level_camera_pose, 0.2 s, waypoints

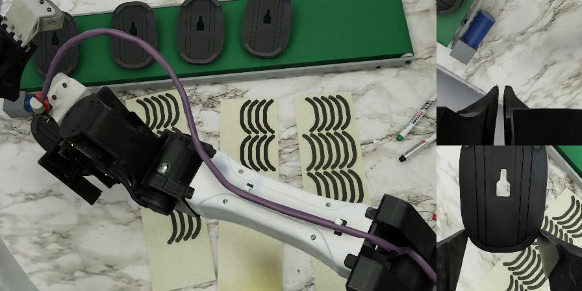R -248 702 287, -68 56 47, 58 3 81, 80. L -388 692 396, 19 97 15, 67 -1 -74, 8. Camera 852, -9 92 38, 100 9 0
R438675322432556547558503581080 L403673349519597515567499426008

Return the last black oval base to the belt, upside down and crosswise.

R450680326441565548565503576069 L403673349519597516567499426008
